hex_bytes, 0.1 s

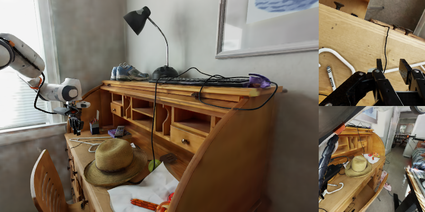R -523 358 956, -2 100 1, -83 -3 56, 28. Camera 451, 0 18 98, 100 0 0

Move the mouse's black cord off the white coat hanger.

7F8801805800800800AC1
